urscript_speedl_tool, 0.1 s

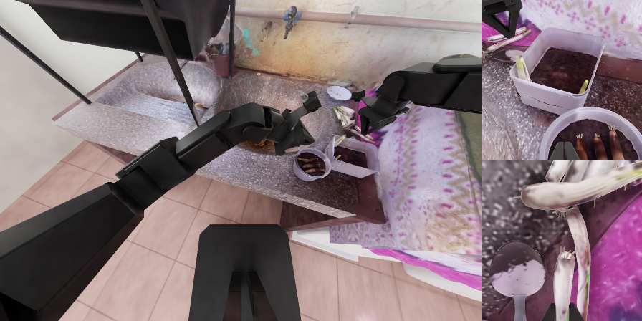R 432 350 318, 19 98 -8, 93 -15 32, 7. L 183 283 224, 93 38 -2, -2 0 -100, 1. Base. Camera 398, 0 87 50, 100 0 0

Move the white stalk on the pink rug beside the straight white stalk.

speedl(in_tool([0.121, -0.021, -0.057, -0.07, 0.09, -0.04]), a=5) # right
rq_move(244) # right
speedl(in_tool([0.000, 0.000, 0.000, 0.00, 0.00, 0.00]), a=5) # left
rq_move(252) # left
set_base([0.000, 0.000, 0.01])
